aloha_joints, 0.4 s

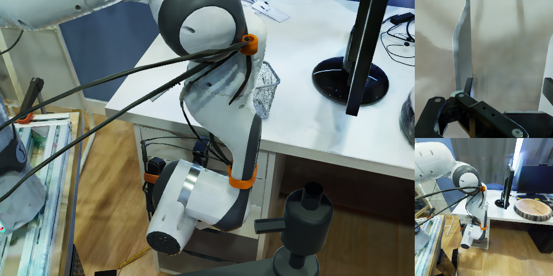R joints 7 77 1 -117 122 98 -102, 378 282 -108, 36 90 -24, 9 23 97, 87. Camera 280 -536 708, 9 73 -68, 99 -12 0
[0.130, 1.336, 0.026, -2.049, 2.128, 1.705, -1.783, 0.99]

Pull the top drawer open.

[0.142, 1.342, 0.038, -2.028, 2.155, 1.738, -1.766, 1.00]
